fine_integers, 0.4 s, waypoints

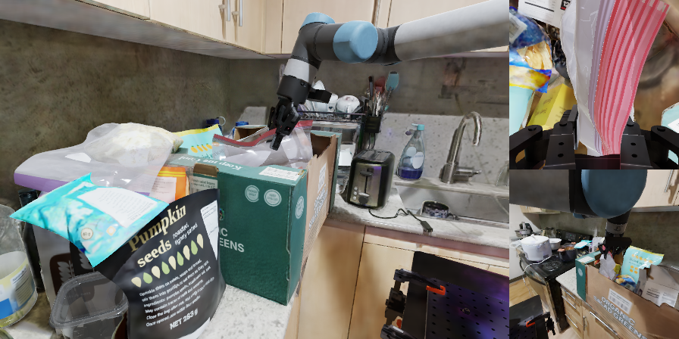R 616 -114 330, 24 26 -94, -73 69 1, 25. Camera 332 514 479, 45 -84 -31, -88 -48 2
61574,-11392,32950,-11104,25746,2123,2529

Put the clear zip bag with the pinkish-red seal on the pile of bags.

62159,-10173,53560,-10511,25942,2003,0
